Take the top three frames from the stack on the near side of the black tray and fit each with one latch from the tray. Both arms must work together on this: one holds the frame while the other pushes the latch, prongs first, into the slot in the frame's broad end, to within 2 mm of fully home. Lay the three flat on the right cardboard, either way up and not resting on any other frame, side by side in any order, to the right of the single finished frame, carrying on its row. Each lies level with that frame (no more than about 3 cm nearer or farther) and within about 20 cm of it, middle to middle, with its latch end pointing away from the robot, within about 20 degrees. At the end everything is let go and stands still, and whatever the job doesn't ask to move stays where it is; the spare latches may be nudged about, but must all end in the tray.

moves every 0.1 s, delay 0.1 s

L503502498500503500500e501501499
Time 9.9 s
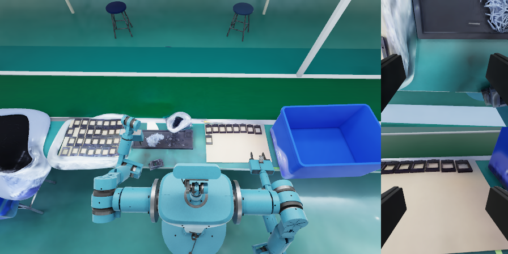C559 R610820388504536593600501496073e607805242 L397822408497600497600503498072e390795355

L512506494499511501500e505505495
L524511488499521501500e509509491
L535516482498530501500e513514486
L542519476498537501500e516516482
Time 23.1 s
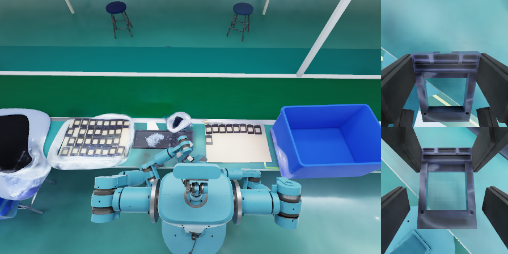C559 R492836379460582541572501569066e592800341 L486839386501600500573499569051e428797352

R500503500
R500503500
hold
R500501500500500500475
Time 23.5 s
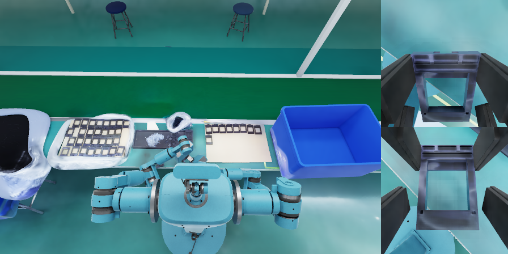C559 R491837379460582541572500569066e593800341 L486839386501600500573499569051e428797352

R500500500500500500475
R501500500500500500486
R500500500500500500490
R500500500500500500490
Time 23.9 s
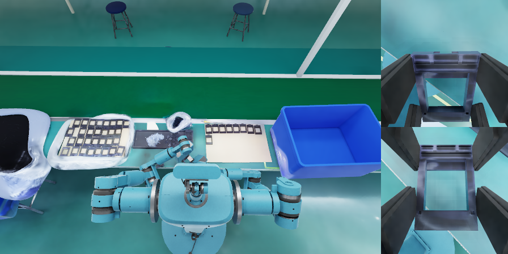C559 R492838379460582541572500569051e593800341 L486839386502600500573499569051e428797352

R500500500500500500490
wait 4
L500500500500499501514
L500500500500499501510
hold
hold
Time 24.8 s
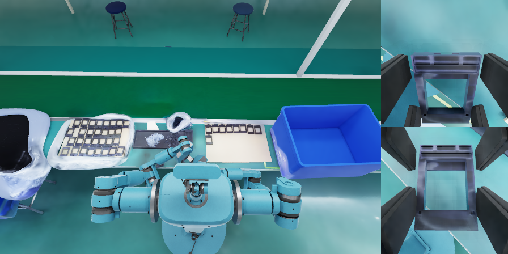C559 R492838379460582541572500569051e593800341 L485839386501600500572500569062e428797352

hold
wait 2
L500495500
L501490500
L497485504
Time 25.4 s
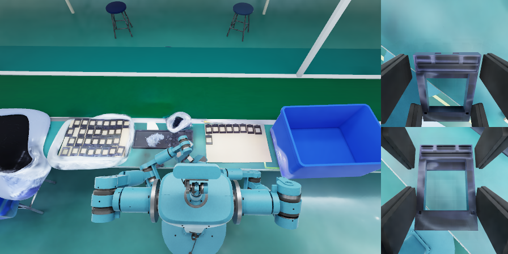C559 R492838379460582541572500569051e593800341 L485838386500600500572500569061e428796352

L492483508
L494490506
L498497502
hold
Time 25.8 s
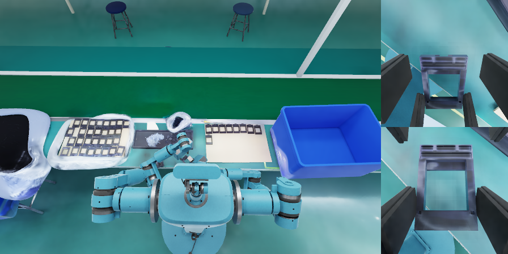C559 R492838379460582541572500569051e593800341 L484833388501600500572499569061e428794355

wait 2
L497500508500498501500e499496505
L488499528502492505500e496485518
L476495551505483510500e493472531
L467489566507478512500e492462538
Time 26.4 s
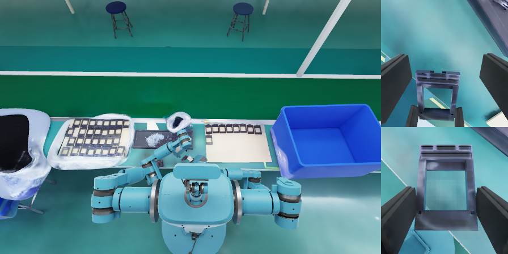C559 R492838379460582541572500569051e593800341 L480833396495600502565502576061e427790359

L462483568508477511500e492459537
L464481558508480509500e493463530
L476485537505487505500e495475519
L490493515502495502500e498489508
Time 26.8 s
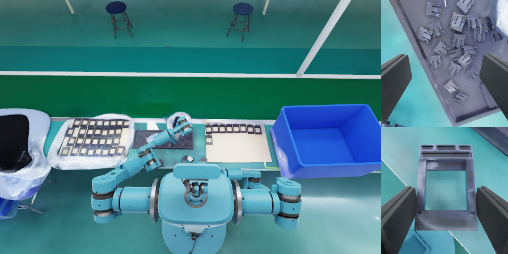C559 R492838379460582541572500569051e593800341 L467827422480597509540500592061e425776373

L498498503
hold
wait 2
L500500500495523502500
L500500500489546504500
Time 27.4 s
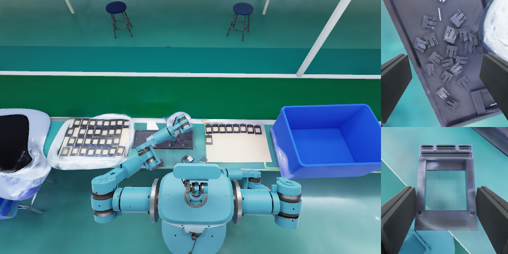C559 R492838379460582541572500569051e593800341 L465826424479597509544502590061e424773375

L499499502488551505500
L499499502489551505500
L498499501489551505500e496496503
L498499501488551505500e499499500
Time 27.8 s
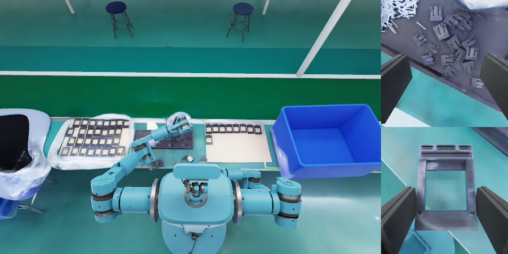C559 R492838379460582541572500569051e593800341 L464826424477597509596520520061e419767380

L501500499487551504500
L500499500488551504500
L498499502489551504500e496495503
L498499502489551505500e499499501
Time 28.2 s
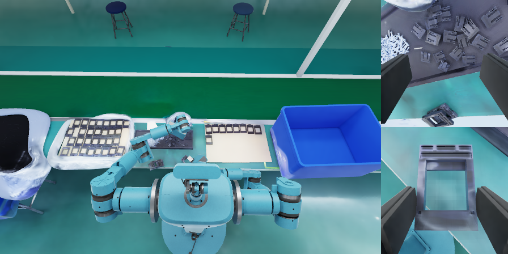C559 R492838379460582541572500569051e593800341 L465826423478597508583523450061e417764382

L500501499488551504500
L500500500488551504500
L498499502488551505500e499495502
L499499501489551505500e501500500
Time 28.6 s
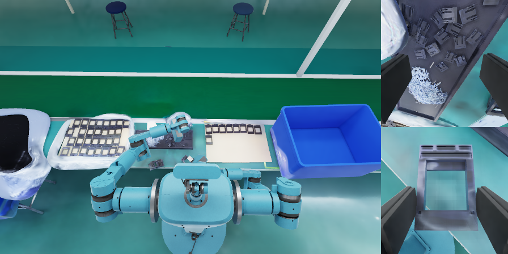C559 R492838379460582541572500569051e593800341 L464826424477597508519513403061e416761383

L501500499488551504500
L500500500488551505500
L499499501489551505500e501503499
L500500500488551504500
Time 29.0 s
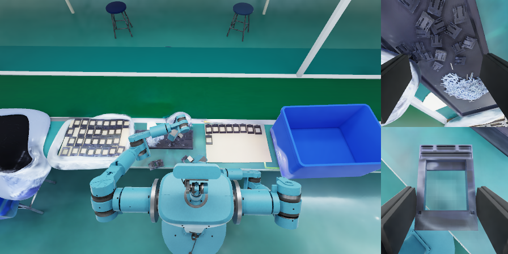C559 R492838379460582541572500569051e593800341 L464825424477597509442494419061e415760384

L500500500487551504500
L500499501488551504500e501503499
L500500500489551504500e502505498
L500501499488551504500
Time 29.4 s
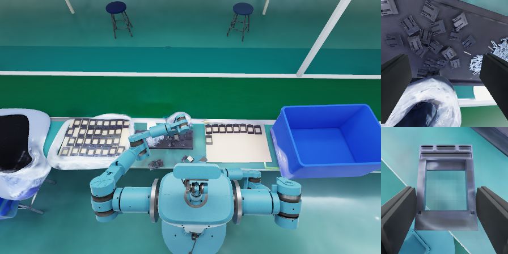C559 R492838379460582541572500569051e593800341 L464825425478597510402478499061e415760383

L500500500493528503500
L499499501499504501500e503503498
Le502505498
hold
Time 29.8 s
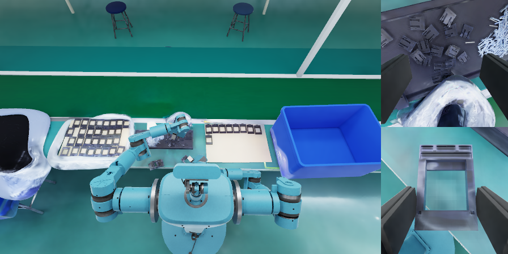C559 R492838379460582541572500569051e593800341 L464825425477597510406476523061e416761383

hold
L499503499499502499500e497503499
L493510497497505497500e487512495
L485519494495508494500e476522491
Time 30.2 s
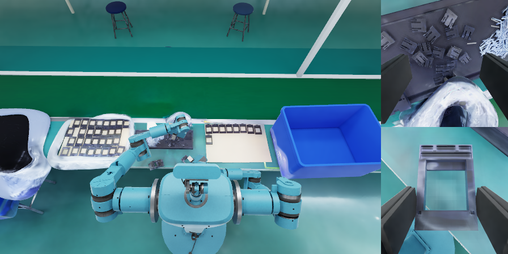C559 R492838379460582541572500569051e593800341 L464826424479597509406477527061e414763382

L479525492493511491500e467529486
L473527491493513490500e463531482
L470525491495512491500e462530479
L470521492497511492500e465526479
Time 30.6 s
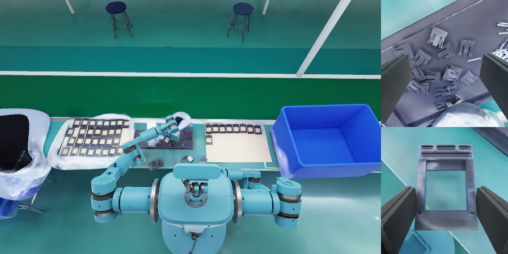C559 R492838379460582541572500569051e593800341 L453837421494600501412494547061e400774376

L475516494499508494500e472520481
L483510496500504497500e483512488
L493504499e493505495
hold
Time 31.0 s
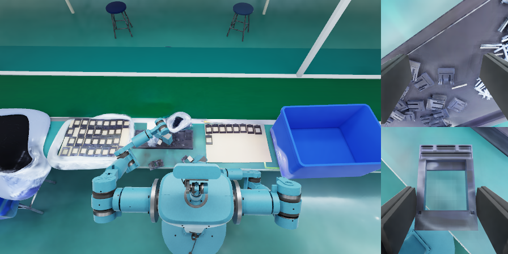C559 R492838379460582541572500569051e593800341 L446842420500600501416499554061e391780371

hold
hold
hold
L500501500500500500462
L500502500500500500462
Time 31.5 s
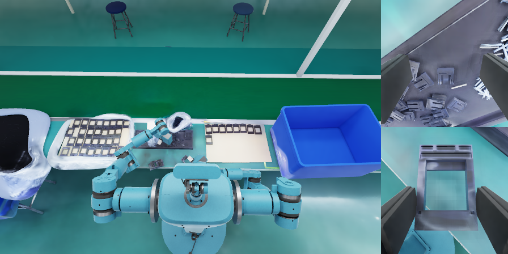C559 R492838379460582541572500569051e593800341 L446842420500600501416499554055e391781371

L501502500500500500474
L501502500500500500490
L501503500
L501503500
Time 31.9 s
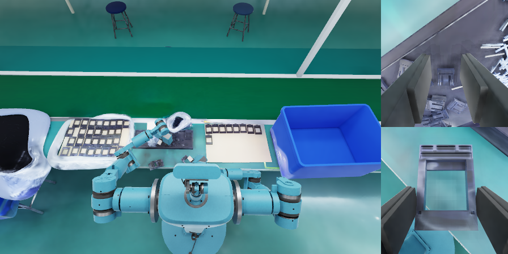C559 R492838379460582541572500569051e593800341 L446842420500600501416499554025e391781371

hold
L500501500
L500502501
L500503501
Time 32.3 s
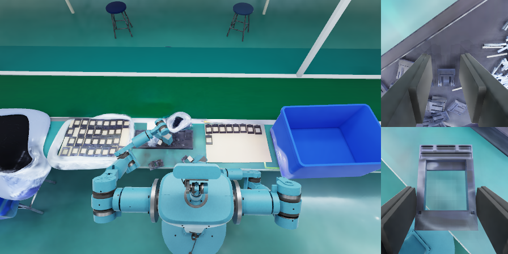C559 R492838379460582541572500569051e593800341 L446843420500600501416499554024e391781371

L500503501
L501502500
L501502500
L500502501
